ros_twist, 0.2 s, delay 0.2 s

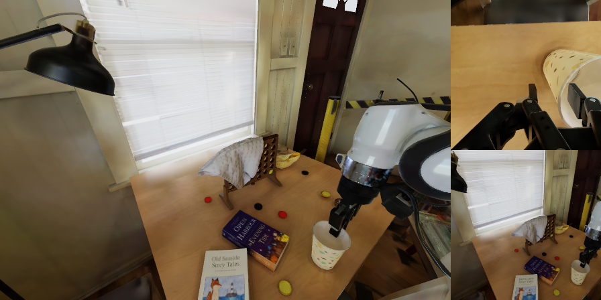R 349 16 97, 7 12 -99, 50 86 14, 39. Camera 469 432 532, 42 -78 -47, -89 -44 -5

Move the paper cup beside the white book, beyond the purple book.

twist: {linear: {x: 0.000, y: 0.000, z: 0.000}, angular: {x: -0.01, y: 0.00, z: 0.00}}
gripper: {position: 0.008}
